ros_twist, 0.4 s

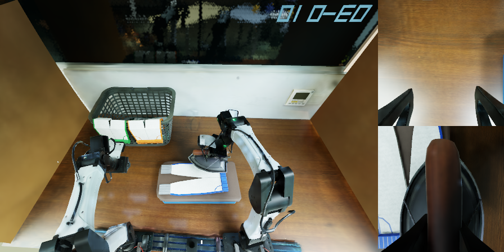R 334 -105 188, 2 41 -91, 100 -6 0, 29. L 277 310 181, 42 3 -91, 1 -100 -3, 67. Camera -63 -19 862, 65 2 -76, 1 -100 -2

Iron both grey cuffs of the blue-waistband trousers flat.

right_twist: {linear: {x: -0.022, y: 0.045, z: -0.030}, angular: {x: 0.01, y: 0.00, z: 0.02}}
right_gripper: {position: 0.000}
left_twist: {linear: {x: 0.000, y: 0.002, z: 0.000}, angular: {x: 0.00, y: 0.01, z: -0.01}}
left_gripper: {position: 0.067}
